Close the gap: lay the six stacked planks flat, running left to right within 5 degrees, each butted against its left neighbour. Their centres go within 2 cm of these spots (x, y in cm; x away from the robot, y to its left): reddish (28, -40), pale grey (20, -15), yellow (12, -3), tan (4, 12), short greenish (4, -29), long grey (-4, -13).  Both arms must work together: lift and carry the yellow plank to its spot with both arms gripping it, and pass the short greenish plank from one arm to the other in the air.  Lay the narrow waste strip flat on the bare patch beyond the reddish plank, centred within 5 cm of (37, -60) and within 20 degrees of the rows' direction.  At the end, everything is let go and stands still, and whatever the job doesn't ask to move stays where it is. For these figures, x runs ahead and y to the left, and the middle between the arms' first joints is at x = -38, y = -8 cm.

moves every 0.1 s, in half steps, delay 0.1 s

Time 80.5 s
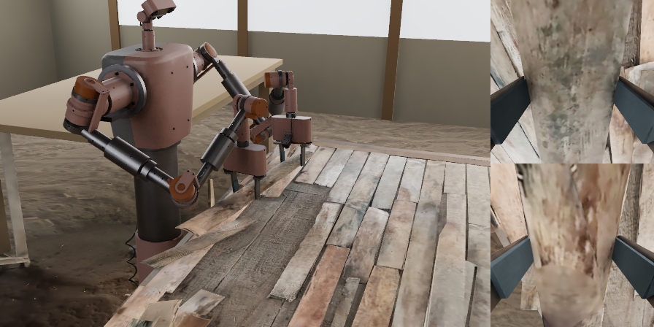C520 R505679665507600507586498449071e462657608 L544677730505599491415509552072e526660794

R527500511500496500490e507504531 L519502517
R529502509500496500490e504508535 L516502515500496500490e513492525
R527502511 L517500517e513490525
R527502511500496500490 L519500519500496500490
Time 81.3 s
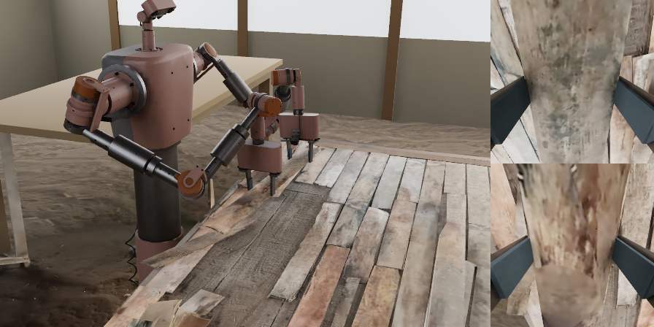C520 R515681668507600507589497454071e465656615 L550679736506599491412509547072e528659800

R517522507500498500490 L512522510
R517522507 L510522511
R517522507500498500490 L511522513500498500490
R517520505e496510518 L510520511
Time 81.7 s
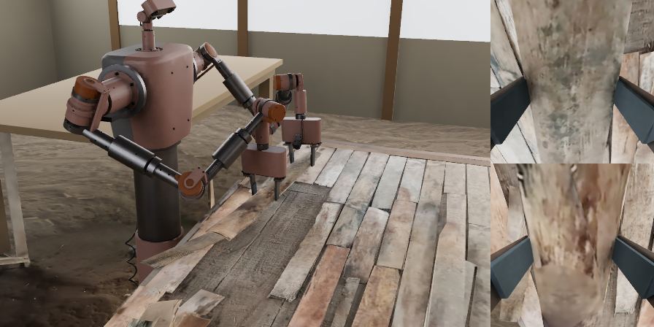C520 R518685669506600507589497455071e465657617 L552683737506599491411509546072e528661803

R517520505500498500490e494512519 L510522509500498500490
R515522505 L510522509500496500490
R517524505500498500490 L510524511
R517524505500498500490 L510524511500498500490
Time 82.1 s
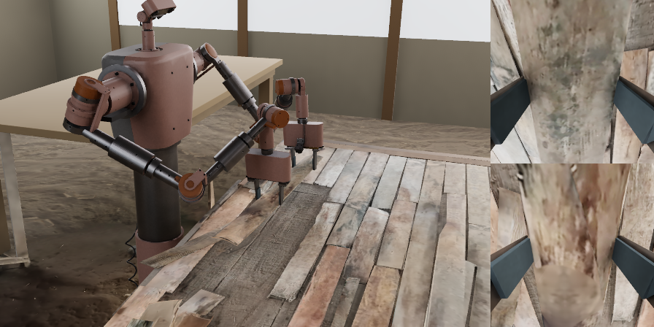C520 R521689670506600507590497457071e464658619 L554687739506599491411509544072e527663806

R517524505500498500490 L510524511
R517524505500496500490 L508524512500496500490
R515522505 L508522510
R515522505e498506518 L510522509
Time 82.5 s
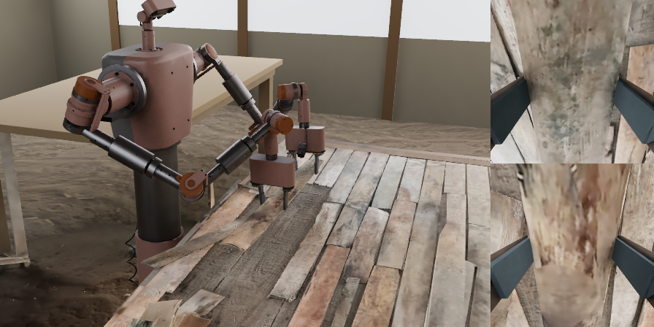C520 R524694671506600508591497459071e464659620 L556692741506599491410509542072e525664809

R517522505500498500490e499508520 L510522509500498500490
R515524505 L510522511
R517524505500498500490 L510524511500496500490
R517524505 L510524511
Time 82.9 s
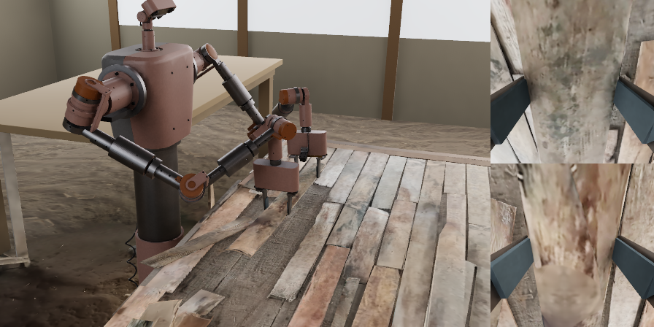C520 R528698672506599508592497461071e464660623 L558696743507599491409510540072e524666812

R515524507498498501490 L510524509
R515520505500498500490 L510520509500498500490
R515520505500498500490 L508520510
R517522505 L510522509500496500490
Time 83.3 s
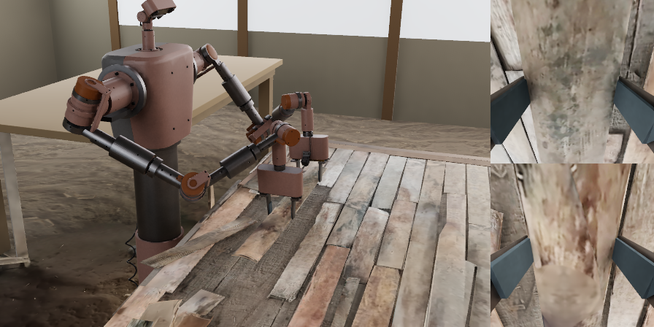C520 R531703674506599508592497462071e464660625 L560701744507599492408509539072e523667814

R514522503501498502490 L510522509
R512518504 L507520508
R512516504500498500490 L507516508500498500490
R512516504 L507514508
